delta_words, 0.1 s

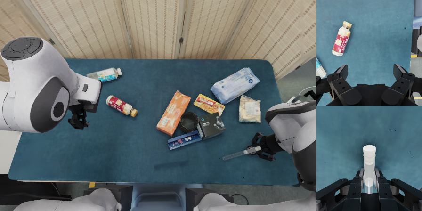R 436 844 123, -37 92 -11, 26 -1 -97, 18. L -254 564 215, -2 100 0, -8 0 -100, 85. Camera 867, -2 92 39, 100 2 0

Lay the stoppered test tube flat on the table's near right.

R left 2 up 2 tipaway 0 close 12
